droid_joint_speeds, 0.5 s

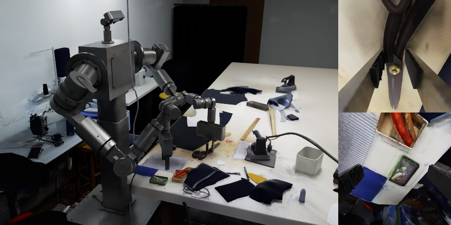R joints 138 -72 -113 -96 34 138 15, 388 -272 94, 1 0 -100, 50 -86 0, 96. L joints 33 104 -51 -40 -21 100 51, 530 103 14, 0 0 -100, -97 22 0, 28. Camera 896 -1615 886, -32 88 -34, 94 34 0

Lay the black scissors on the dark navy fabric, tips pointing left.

[0.00, 0.00, 0.00, 0.00, 0.00, 0.00, 0.00, 0.00, -0.04, 0.00, -0.02, -0.09, -0.01, 0.12, -0.02, 1.00]
